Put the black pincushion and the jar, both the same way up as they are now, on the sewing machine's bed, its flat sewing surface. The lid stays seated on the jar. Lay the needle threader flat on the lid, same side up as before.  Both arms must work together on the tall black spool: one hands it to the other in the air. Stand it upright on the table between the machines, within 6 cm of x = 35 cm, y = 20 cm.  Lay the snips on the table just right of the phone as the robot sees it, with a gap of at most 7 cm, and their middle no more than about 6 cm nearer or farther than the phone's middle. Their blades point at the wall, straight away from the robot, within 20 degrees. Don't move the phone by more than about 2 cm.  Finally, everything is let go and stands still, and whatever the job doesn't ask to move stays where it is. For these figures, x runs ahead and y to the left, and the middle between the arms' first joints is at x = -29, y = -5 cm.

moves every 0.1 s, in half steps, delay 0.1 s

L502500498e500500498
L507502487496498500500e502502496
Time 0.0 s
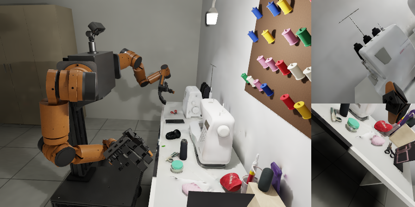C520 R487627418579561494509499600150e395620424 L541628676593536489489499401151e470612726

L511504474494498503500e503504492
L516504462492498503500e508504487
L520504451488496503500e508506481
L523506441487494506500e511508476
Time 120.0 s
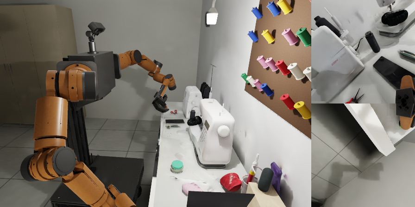C520 R500670336499595469501531595071e416599381 L523644617567574496494500400044e497590723

R496500497500534498500
R496500497502532498500
R496502497502530500500
R496502497502530500500
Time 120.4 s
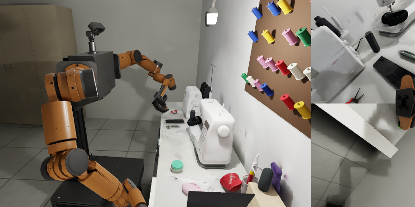C520 R499670335491595470525531591071e424606389 L523644617567574496494500400044e497590723

R498500498500524498500
R500500500500516498500
R500500496500508500500
R499500492
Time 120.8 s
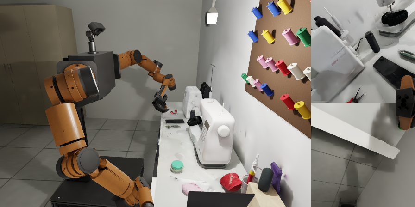C520 R498670334487595472539531586071e431609396 L523644617567574496494500400044e497590723

R499500492
R499500492
R499500494
hold
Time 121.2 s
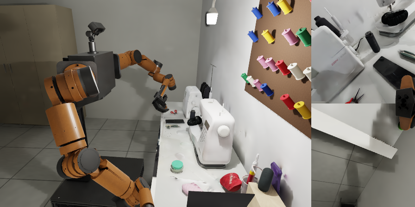C520 R498670333487595472540531586071e431609395 L523644617567574496494500400044e497590723

R500488500
R502476502
R504478502
R504480502
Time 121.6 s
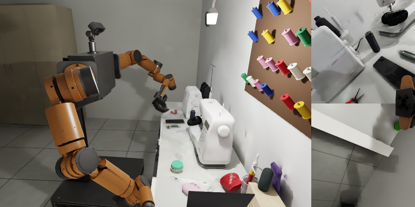C520 R498667333486595472540531586071e430608394 L523644617567574496494500400044e497590723

R504476503
R504484502
R502496500
hold
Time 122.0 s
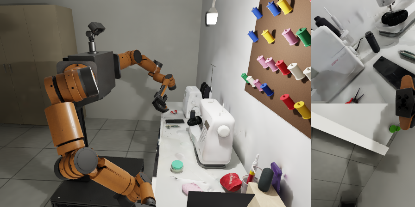C520 R499664333486595472540531586071e430606391 L523644617567574496494500400044e497590723

hold
R502502498510496497500
R502506498519490494500
R502506496525488493493
R502506496529486492493
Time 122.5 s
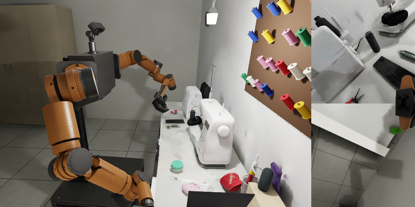C520 R499665333491598481536521591068e425603386 L523644617567574496494500400044e497590723

R502506496531484492500
R499508494531484492500
R499508494531484492493
R499506492531486492493
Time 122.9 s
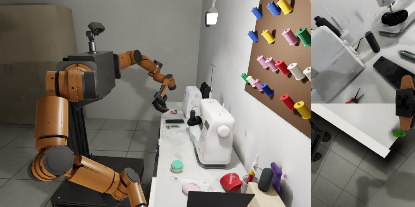C520 R500667333498600505525495597061e415593376 L523644617567574496494500400044e497590723

R499506494531486492500
R499506494529484492500
R499508494531486492492
R497510492532488494492
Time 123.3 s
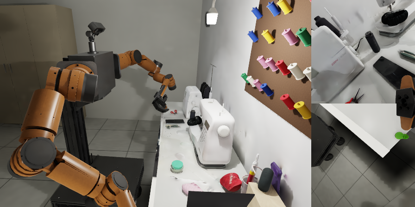C520 R501669333503595530512469594054e407582368 L523644617567574496494500400044e497590723

R498512496534494496495
R498516502534500498500
R500516504536500496500
R500516504536500496500
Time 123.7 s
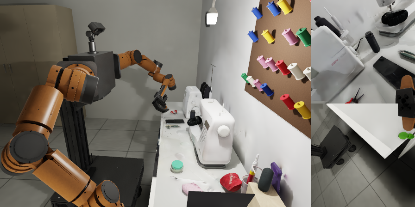C520 R501672333504583555507445583045e404576365 L523644617567574496494500400044e497590723

R498516502532500498493
R500514504532500498493
R502512502522502497500
R502510500512502499500
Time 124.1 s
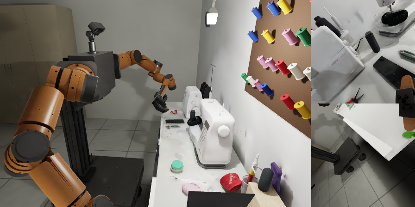C520 R501676334506567574506426567038e406576365 L523644617567574496494500400044e497590723

R500512502
R500512500
R501508506500500500491
R501502510500500500491
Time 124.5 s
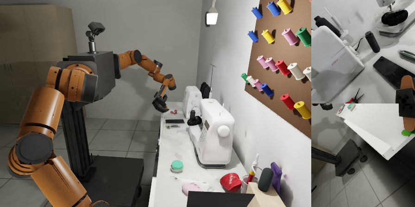C520 R501678335507565576506424564034e407578366 L523644617567574496494500400044e497590723

R501500508500500500492
R501500506500500500492
R500498504
R500496502
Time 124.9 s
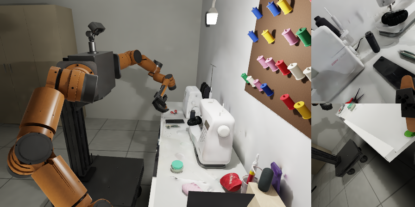C520 R501678336507565576506424564022e407577366 L523644617567574496494500400044e497590723

hold
R500498500
R500498502500500500493
R500500504500500500493
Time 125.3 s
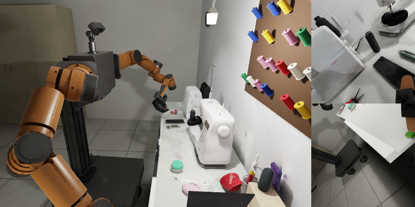C520 R501677336507565576506424564019e407577366 L523644617567574496494500400044e497590723

hold
hold
R500500504500500500492
R501500508500500500492
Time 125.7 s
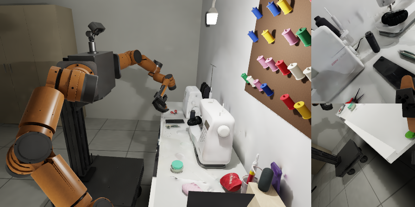C520 R501677337507565576506424564010e407577366 L523644617567574496494500400044e497590723

R500500504
hold
hold
hold
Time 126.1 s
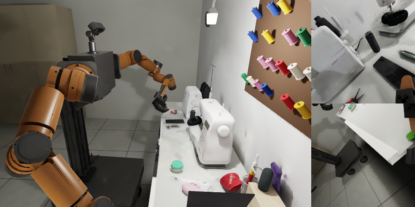C520 R501677338507565576506424564004e407576365 L523644617567574496494500400044e497590723

R500492500
R500484500
R500478502
R500476502
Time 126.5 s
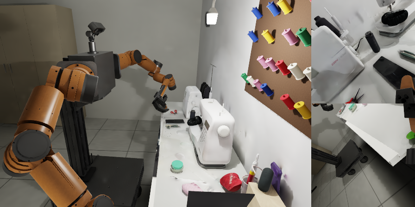C520 R502675338507564576506424564004e406574365 L523644617567574496494500400044e497590723

R498476502
R498474504
R501472506
R500472504
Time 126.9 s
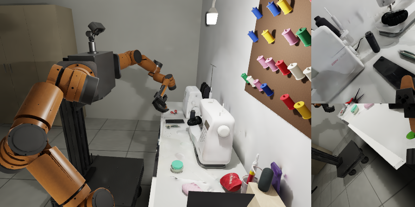C520 R502669339507564576506424564004e406568363 L523644617567574496494500400044e497590723

R500482502
R500482504
R501474506
R498472504
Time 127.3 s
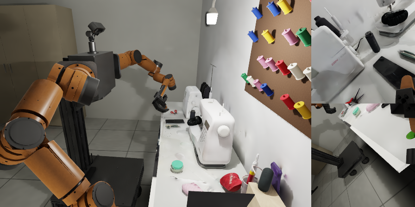C520 R502665340507564576506424564004e406563361 L523644617567574496494500400044e497590723

R498486502
R500496500
hold
hold
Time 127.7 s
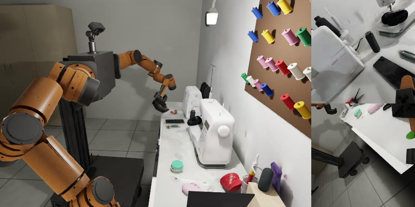C520 R502662340507565576506424564004e405560361 L523644617567574496494500400044e497590723

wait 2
R500502502e498506500
R503506508e496512502
R508508517496500498500e495520505
R511512525492500499500e493530507
R514514533492500499500e493540511
